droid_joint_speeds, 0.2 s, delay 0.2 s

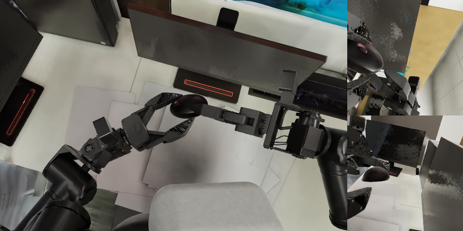R joints -19 -32 19 -120 -146 51 -56, 344 36 328, 14 88 -46, 16 -48 -86, 57. L joints 35 33 -3 -135 35 -1 -26, 346 66 315, 63 -77 11, -77 -61 18, 63. Camera 146 54 1129, 21 5 -98, 22 -98 0

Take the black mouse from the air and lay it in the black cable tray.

[-0.01, 0.04, 0.03, 0.02, 0.04, 0.00, 0.00, 0.38, 0.00, 0.00, 0.00, 0.00, 0.00, 0.00, 0.00, 0.51]
